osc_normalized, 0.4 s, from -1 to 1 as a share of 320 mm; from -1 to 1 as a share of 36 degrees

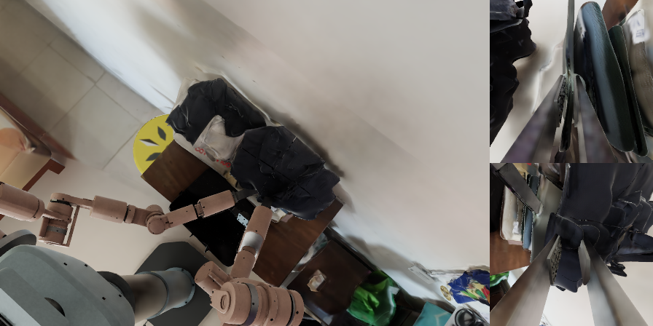R 494 -164 291, 76 25 -59, 57 17 80, 21. L 525 -104 145, 86 -50 -11, -4 15 -99, 9. Camera 312 -228 1608, 17 14 -98, 63 -78 0

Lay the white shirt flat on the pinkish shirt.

[0.000, 0.000, 0.000, 0.000, 0.000, 0.000, 1.00, -0.032, -0.003, 0.015, 0.010, -0.059, 0.001, 1.00]
